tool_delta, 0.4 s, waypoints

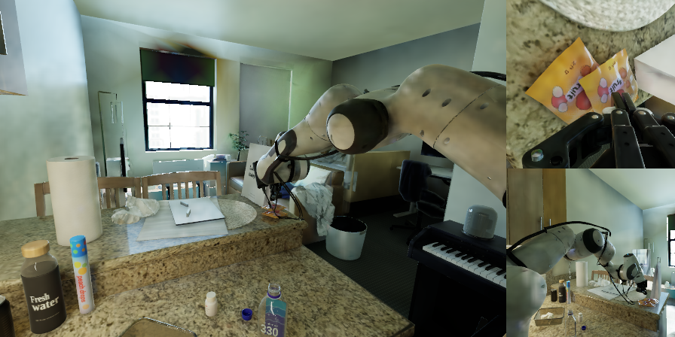R 95 337 1050, -10 85 52, -17 -53 83, 5. Camera 539, 1 19 98, 100 -3 0

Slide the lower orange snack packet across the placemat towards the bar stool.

R512514505499498501495
